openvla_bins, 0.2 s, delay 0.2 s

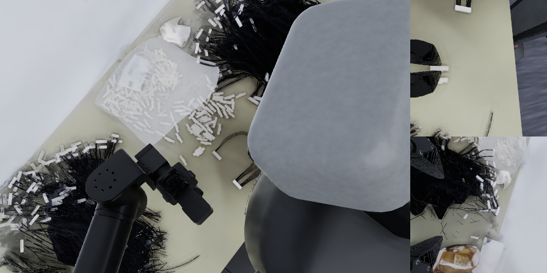R 256 -389 771, -54 -2 84, 29 -94 16, 92. L -27 172 904, 29 45 84, -72 68 -12, 6. Camera 937, 0 -17 -99

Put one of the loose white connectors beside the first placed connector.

128 128 128 128 128 128 255 128 128 128 128 128 128 0
